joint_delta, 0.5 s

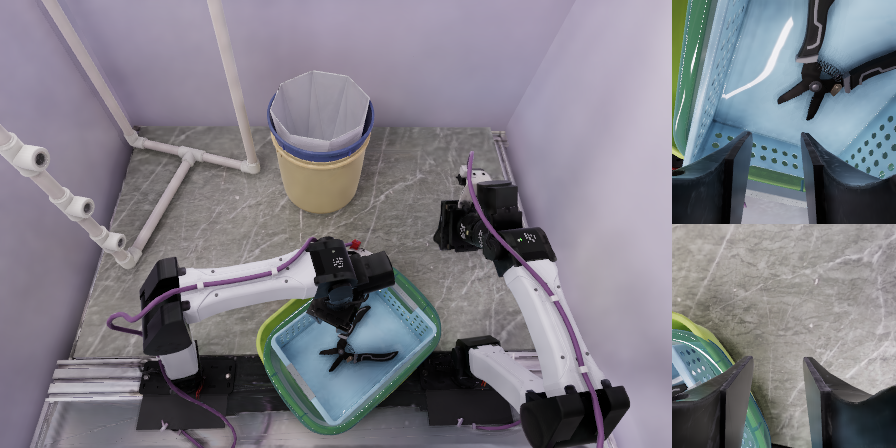R joints 7 56 58 -50 -6 4, 247 -254 199, 65 19 -74, 14 -98 -13, 39. L joints -74 101 92 -76 -7 -46, 78 -5 149, 14 -7 -99, -47 -88 -1, 36. Camera -170 16 954, 51 -4 -86, -2 -100 3

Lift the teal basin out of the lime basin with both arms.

R541504480431433383499 L507307320519505339500
